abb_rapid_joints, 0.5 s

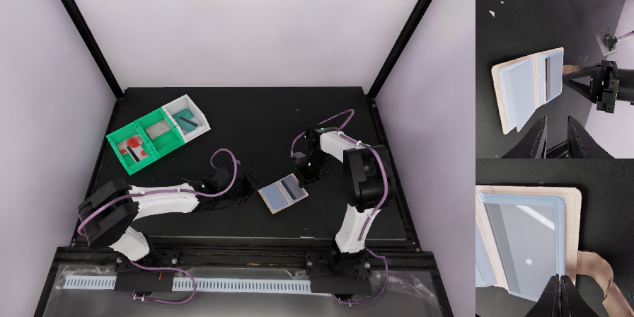R joints 10 107 66 -58 -15 -20, 273 -216 25, -20 22 -96, 45 -84 -29, 0. L joints -56 89 44 8 1 -88, 227 -53 114, 42 -69 -59, 29 -51 81, 15. Camera -171 -12 956, 51 3 -86, 2 -100 -2
T_ROB_R: MoveAbsJ [10.0,107.3,66.2,-58.3,-14.8,-20.4], vmax, fine, tool0;
T_ROB_R: g_MoveTo 0.0;
T_ROB_L: MoveAbsJ [-56.5,88.7,43.8,8.5,1.5,-87.8], vmax, fine, tool0;
T_ROB_L: g_MoveTo 14.6;

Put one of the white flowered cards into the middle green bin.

T_ROB_R: MoveAbsJ [10.0,107.3,69.1,-59.6,-18.1,-21.0], vmax, fine, tool0;
T_ROB_L: MoveAbsJ [-60.7,92.4,43.0,17.8,-1.0,-90.2], vmax, fine, tool0;
T_ROB_L: g_MoveTo 16.0;
